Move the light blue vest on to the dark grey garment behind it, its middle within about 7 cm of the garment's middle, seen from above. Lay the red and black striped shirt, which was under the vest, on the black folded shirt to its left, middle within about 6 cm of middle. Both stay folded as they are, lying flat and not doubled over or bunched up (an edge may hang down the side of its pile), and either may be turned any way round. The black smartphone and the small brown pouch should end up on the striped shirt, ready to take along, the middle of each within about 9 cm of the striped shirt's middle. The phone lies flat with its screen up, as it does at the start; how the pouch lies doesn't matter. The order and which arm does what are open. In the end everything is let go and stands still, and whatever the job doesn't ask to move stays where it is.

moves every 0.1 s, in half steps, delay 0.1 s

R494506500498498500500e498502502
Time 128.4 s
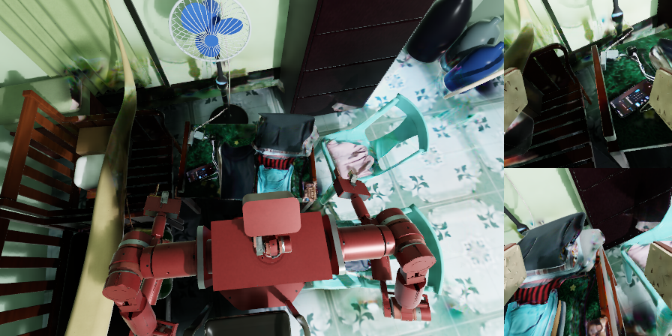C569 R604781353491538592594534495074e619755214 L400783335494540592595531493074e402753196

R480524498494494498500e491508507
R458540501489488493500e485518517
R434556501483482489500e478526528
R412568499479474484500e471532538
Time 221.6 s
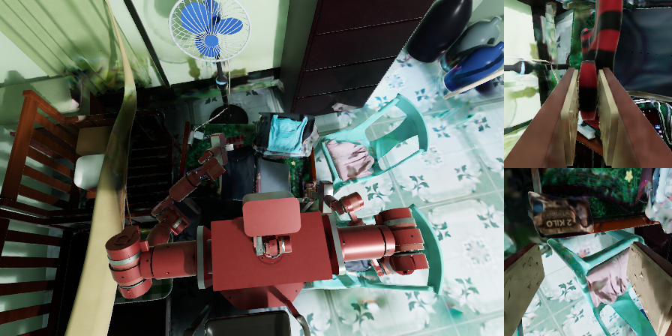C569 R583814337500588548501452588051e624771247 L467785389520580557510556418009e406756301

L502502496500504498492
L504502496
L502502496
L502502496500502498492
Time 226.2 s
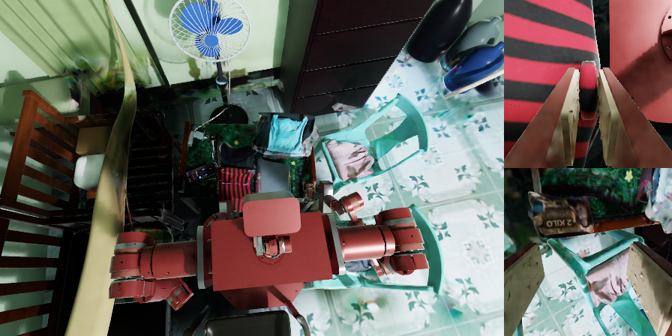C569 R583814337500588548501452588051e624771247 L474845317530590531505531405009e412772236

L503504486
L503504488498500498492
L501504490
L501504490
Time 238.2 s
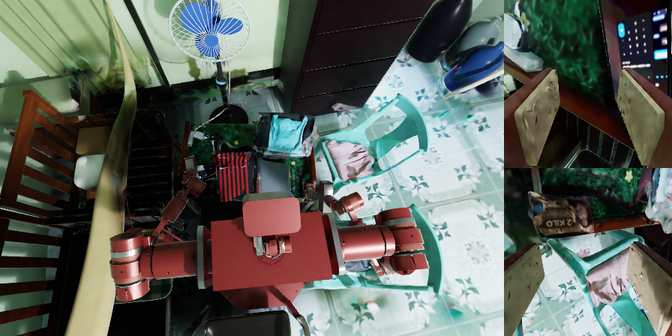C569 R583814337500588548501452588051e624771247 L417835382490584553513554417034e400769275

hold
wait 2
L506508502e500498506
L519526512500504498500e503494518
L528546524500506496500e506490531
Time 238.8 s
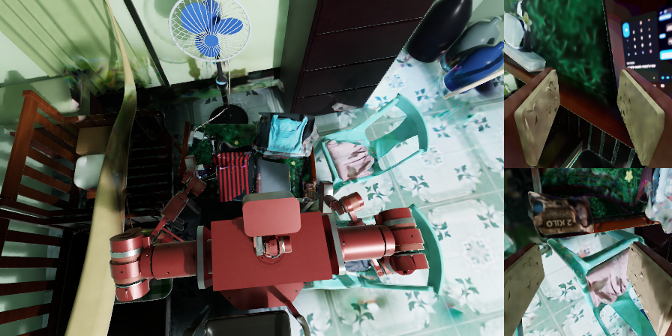C569 R583814337500588548501452588051e624771247 L418836383491584553512554417034e400768277

L530560531502506496500e507484543
L519564534502506498500e508480549
L499560536502506500500e510478551
L481550539504502500500e510476549
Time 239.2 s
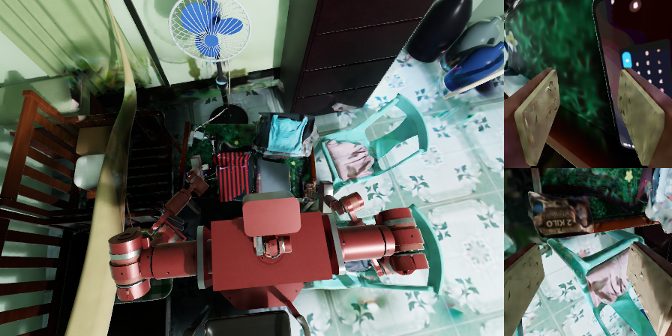C569 R583814337500588548501452588051e624771247 L422849389495584554510555417034e401765285

L469536538506500500500e509478543
L465520531506500502500e505482533
L474508520e502488520
L489500509e501496508
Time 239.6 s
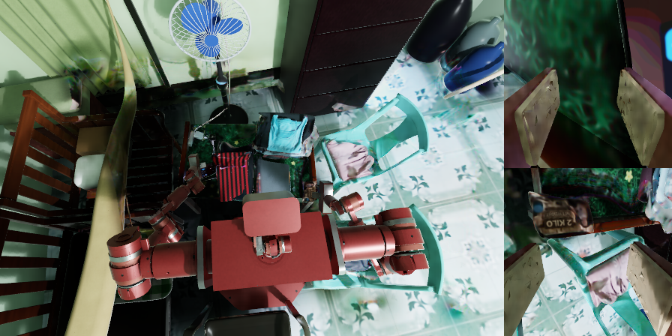C569 R583814337500588548501452588051e624771247 L417856395495582557510557419034e403761293

hold
hold
hold
hold
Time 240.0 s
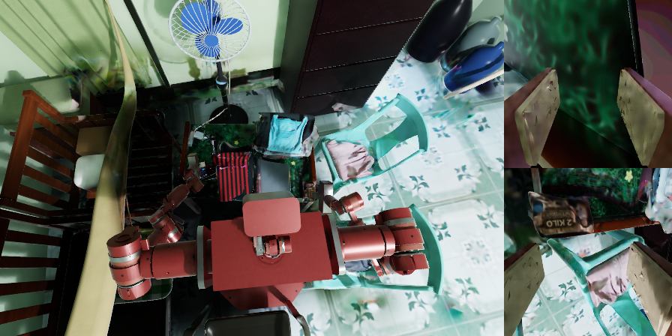C569 R583814337500588548501452588051e624771247 L416856396495582557510557419034e403760294

L500506500500498500489
L500510500500498500489
L502512500498500502484
L500512500498500502487
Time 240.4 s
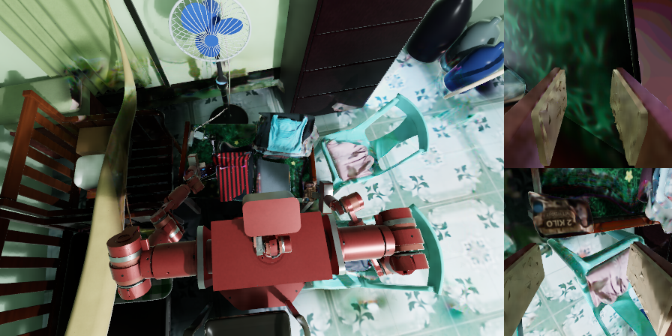C569 R583814337500588548501452588051e624771247 L416858396494582557510557419021e405760295

L502510502498500500484
L500510500498500502487
L502512500
L502514498
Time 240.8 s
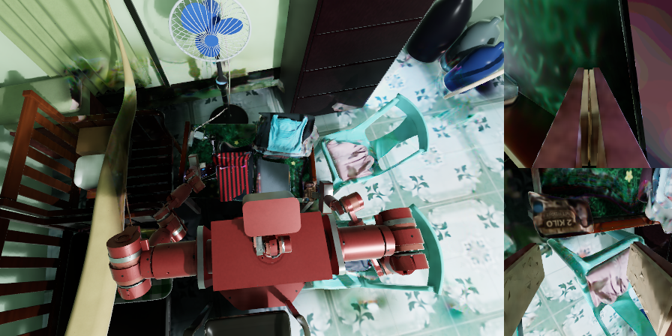C569 R583814337500588548501452588051e624771247 L415860396493583555510556418000e409759297

L502506500
L502506500
L500510498
L502508498
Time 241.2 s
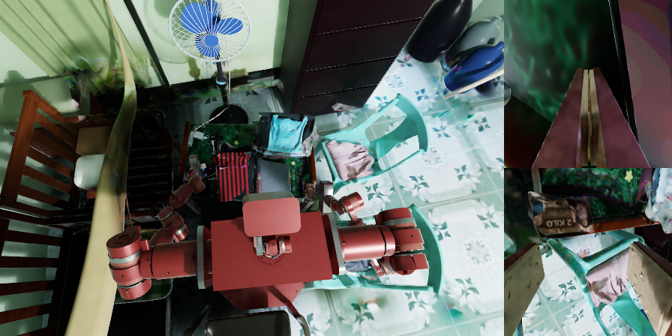C569 R583814337500588548501452588051e624771247 L416862395493583555510556418000e412759298

L502504496
L502500494
L500500494
L497502492
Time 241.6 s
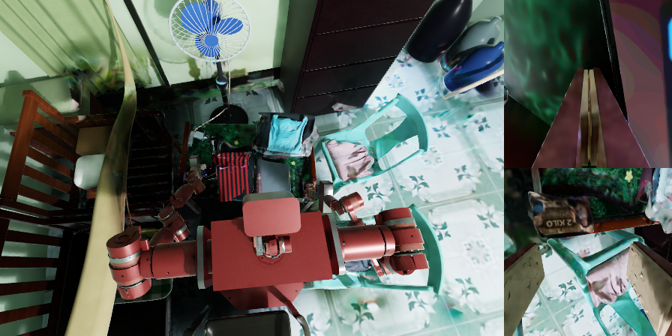C569 R583814337500588548501452588051e624771247 L416863395493583556510556418000e412759297

L499500492
L498500494
L498502494
L500502494
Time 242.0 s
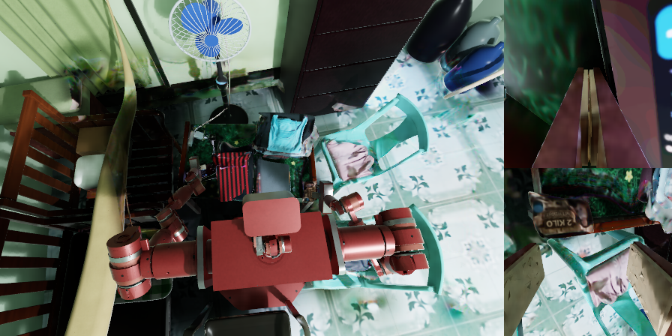C569 R583814337500588548501452588051e624771247 L416863394493583556509556418000e410760296

L500500494
L498500496
L498502496
L500500496
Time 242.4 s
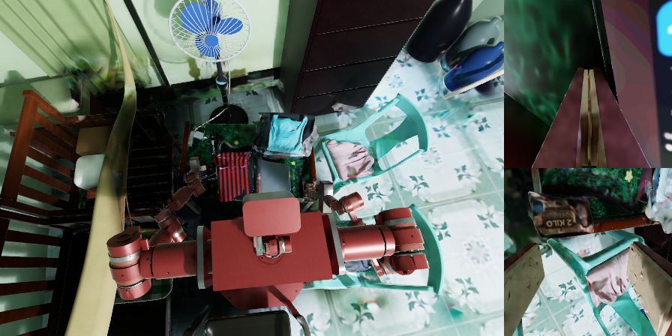C569 R583814337500588548501452588051e624771247 L416863393493583556509556418000e409761295

L500500494
L498500494
L498502494
L498502494
